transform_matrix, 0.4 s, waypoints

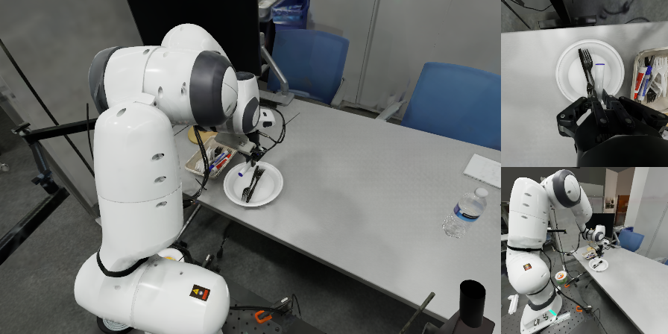R 566 165 110, 0 1 -100, 7 100 1, 18. Camera -69 -267 866, 58 40 -71, 50 -86 -8
matrix: -0.997 0.071 0.004 0.566 0.071 0.997 0.010 0.165 -0.004 0.010 -1.000 0.110; gripper: 0.018

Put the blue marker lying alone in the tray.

matrix: -1.000 0.009 -0.001 0.580 0.009 1.000 0.003 0.329 0.001 0.003 -1.000 0.111; gripper: 0.000
